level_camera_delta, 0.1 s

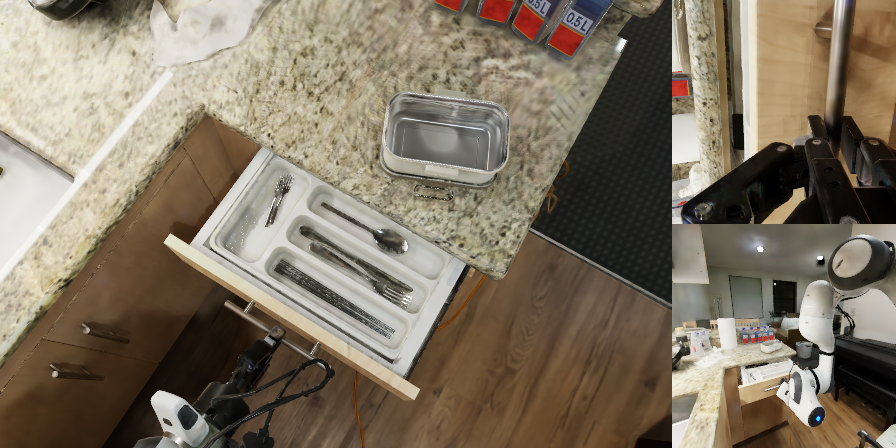R -96 877 99, 52 32 79, -16 95 -28, 12. Camera 794, 0 95 32, 100 0 0

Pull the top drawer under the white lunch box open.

R466503450499498503488
